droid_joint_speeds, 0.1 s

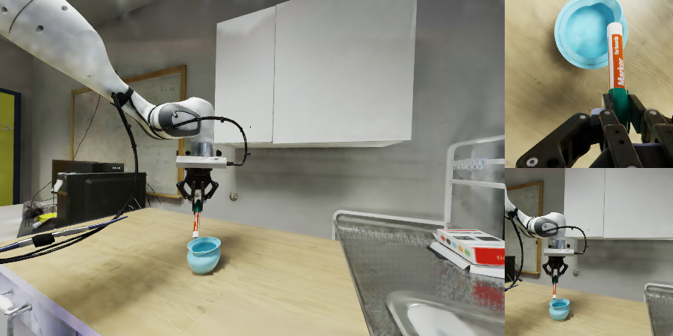R joints -9 -11 -10 -128 3 120 -59, 477 -152 181, 8 7 -99, -62 78 1, 21. Camera 28 -517 325, 93 36 -1, 36 -93 3

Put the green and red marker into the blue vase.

[-0.02, 0.02, -0.05, 0.01, 0.07, 0.04, -0.07, 1.00]
